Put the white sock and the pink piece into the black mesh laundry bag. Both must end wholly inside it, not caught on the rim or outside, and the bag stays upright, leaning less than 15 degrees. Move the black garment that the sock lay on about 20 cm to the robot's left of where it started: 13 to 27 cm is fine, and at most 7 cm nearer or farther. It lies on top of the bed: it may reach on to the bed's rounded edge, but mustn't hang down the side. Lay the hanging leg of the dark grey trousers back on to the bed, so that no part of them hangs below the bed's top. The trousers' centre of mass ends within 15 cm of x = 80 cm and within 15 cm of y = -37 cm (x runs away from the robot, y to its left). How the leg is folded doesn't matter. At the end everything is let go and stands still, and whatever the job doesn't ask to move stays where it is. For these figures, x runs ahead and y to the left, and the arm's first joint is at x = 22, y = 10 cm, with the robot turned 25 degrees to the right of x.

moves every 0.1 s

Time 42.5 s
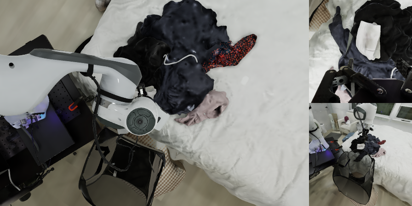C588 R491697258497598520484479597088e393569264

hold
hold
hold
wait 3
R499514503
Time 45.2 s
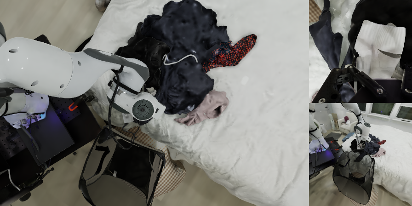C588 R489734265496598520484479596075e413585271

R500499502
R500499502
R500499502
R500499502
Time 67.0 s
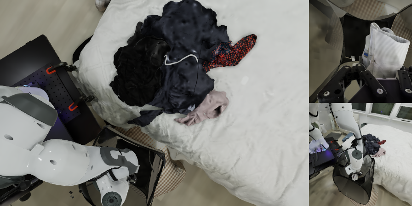C588 R461754166498600498594502467055e422602232

R502502503502500498537
R502501504502500498528
R502501504502500498519
R502501504502500498509
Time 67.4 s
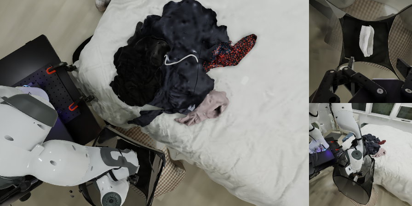C588 R461754166499600499594501467087e422602232

R501501503
hold
hold
hold
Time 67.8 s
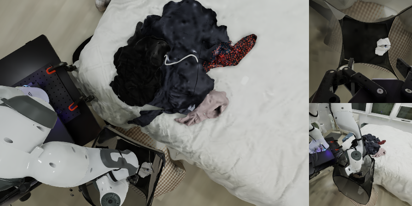C588 R462755167500600500594500467087e422603231

hold
hold
hold
hold
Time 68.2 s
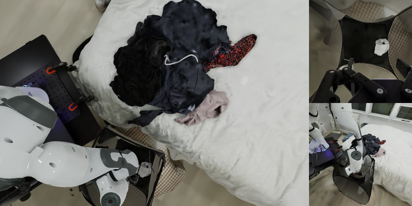C588 R462755167500600500594500467087e421602231

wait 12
R499476503
R501452505
R501431507
R500418512
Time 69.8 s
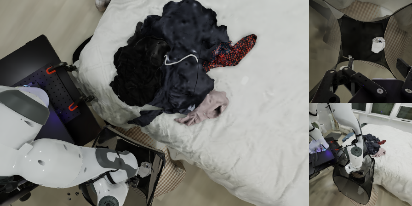C588 R464743166502600498595498468087e418595235

R498414516
R495415517502501503500
R493418517502502503500
R493419516502502503500
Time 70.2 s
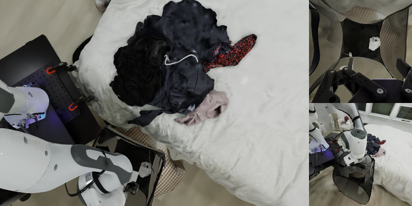C588 R465719169502600499595498469087e407581243

R495422520501502503500
R497423525501502502500
R502430537501502502500
R505436547
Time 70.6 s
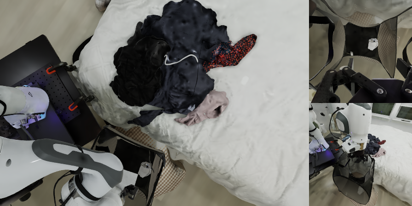C588 R467697176502600500595498469087e393570247

R506453551
R506467550500501502500
R505478547
R501486531499502503500
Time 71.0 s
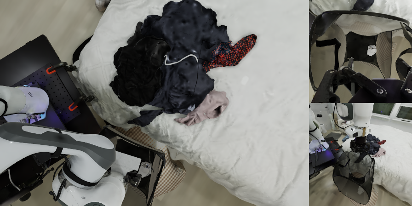C588 R471687192502600501595498470087e382565249

R502491530499502503500
R504494531499502503500
R507496537498502503500
R506496529498502503500
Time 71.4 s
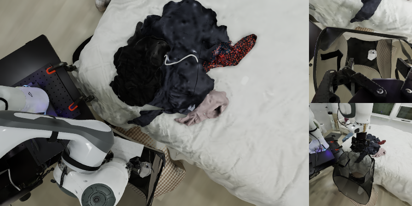C588 R473687203502600502596499471087e379564250

R507496531498502503500
R507496531498502502500
R509497536498502502500
R507497528497502502500
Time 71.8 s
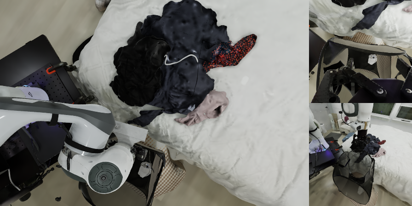C588 R476687215501600502596500472087e378564252

R508497529497502502500
R509497530497502502500
R511497535497502501500
R509497527497502501500
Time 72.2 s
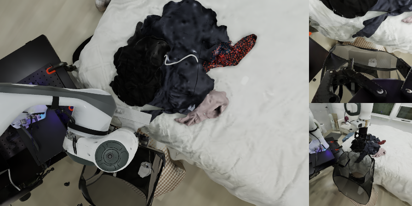C588 R479687226501600502596500473087e379564254

R509498528497502501500
R510498529497502501500
R513499534497502501500
R511499527497502501500
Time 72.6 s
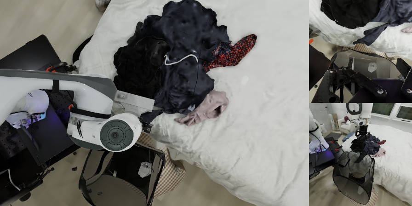C588 R482687238500600503596500474087e379564256

R513499528497502501500
R515500529497502501500
R518500534497502501500
R517500526497503501500
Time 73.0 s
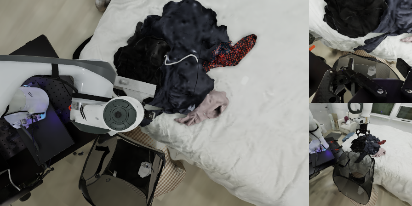C588 R484687249500600503597500475087e379564258

R519502529497503501500
R521503531497503501500
R523503536497503501500
R520503528497503501500
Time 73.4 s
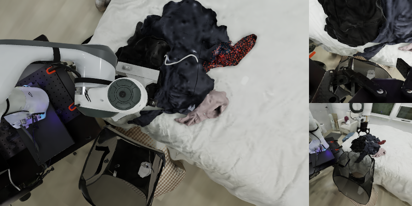C588 R487687260501600502597500476087e381564261

R521504530497503502500
R521505532497503502500
R523504538497503502500
R519504530497503502500
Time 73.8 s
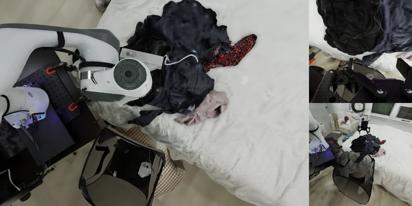C588 R490687271502600502597499477087e384565264

R519504532497503502500
R519504533498503503500
R521504539498503503500
R518504530497503503500
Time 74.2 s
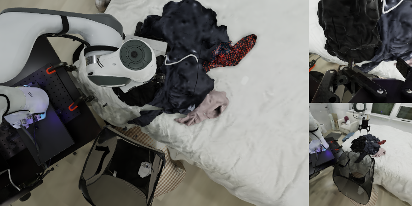C588 R494687281502600502597499478087e387567268

R519505532497503503500
R519506535497503503500
R521505540497503502500
R518505532497503502500
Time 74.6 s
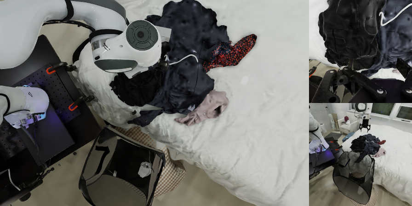C588 R497688292502600502598499478087e390569273

R519506534497503502500
R519506536497503503500
R520506539498503503500
R519506533497503503500
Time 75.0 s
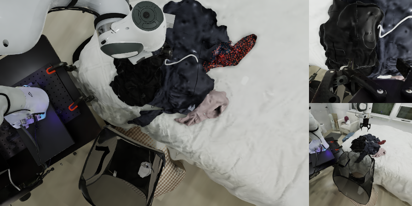C588 R500688303502600502598499479087e393572277

R518506530497503502500
R516506525497503502500
R515506523497503502500
R513506520498503503500
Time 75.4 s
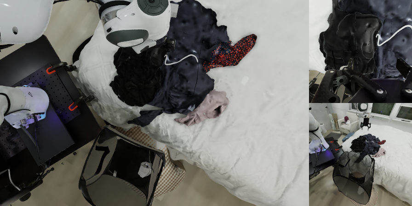C588 R503688311502600502598499479087e396575281

R512506517498503503500
R511506514498503502500
R510505512497503502500
R509505511497503502500
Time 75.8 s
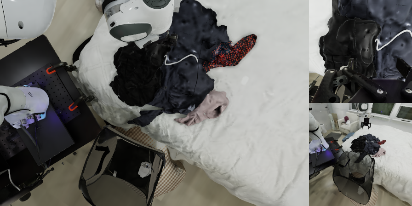C588 R505688315502600502598499480087e398576283

R508505511497503502500
R508505511497503502500
R507506509497503502500
R506506506497503502500
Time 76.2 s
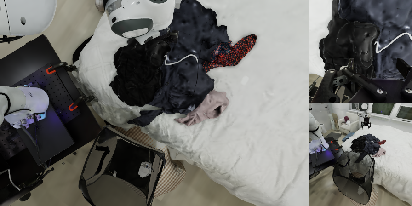C588 R506688318502600502598499480087e398577284

R506506503498503503500
R505505501498503503500
R505505501498503502500
R505505500498503502500
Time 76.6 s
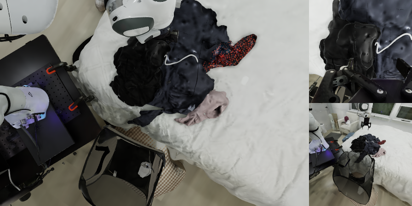C588 R506689318501600502598500479087e399578285

R505505500498503502500
R505504499498502501500
R504502499
R503500498
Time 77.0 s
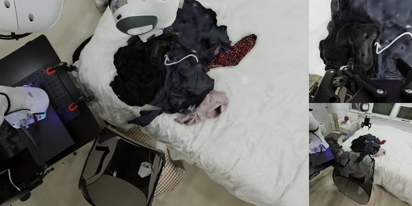C588 R507690319499600500597501477087e401580286

R500498498
R499498498
R498498499
R498498500
R498498500
R498499500
R498499500
R498499500
R498499500
R497514501
R497528501
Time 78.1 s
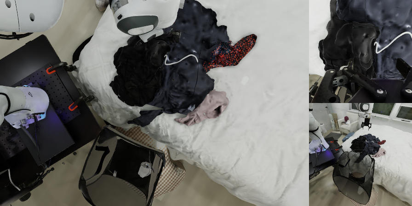C588 R507691318499600500597501477087e401580286

R497542502
R500552504
R502558506
R503558507
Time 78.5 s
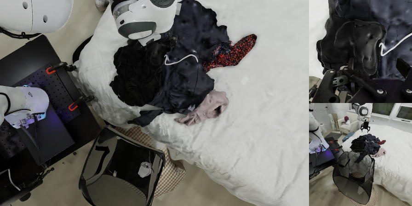C588 R505703318498600498597502477087e404584289

R505557506502500498500
R506554505502500498500
R506548504502499498500
R507540504503499498500
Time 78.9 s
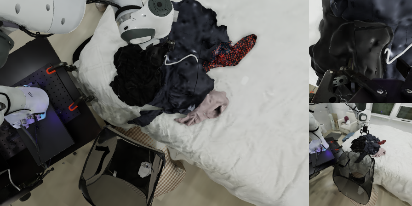C588 R504717319498600497597502476087e408589293

R507534504503499498500
R508528504503499498500
R509524503503498498500
R509522504504498498500
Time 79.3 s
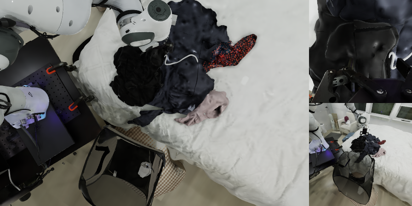C588 R504724319498600497597501476087e410593294

R509520504504498498500
R510517504504498498500
R510516504503498498500
R510516504503498498500
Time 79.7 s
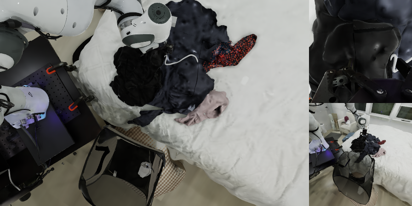C588 R504727319498600497597501476087e411594295

R509517504503498498500
R509515504503498498500
R509513504503498498460
R509510504503498498460
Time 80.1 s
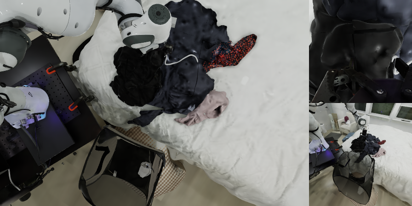C588 R504729319498600497597501476079e411595295

R509509504504498498460
R507509504504498498460
R507509503503498498460
R506509503503499498460
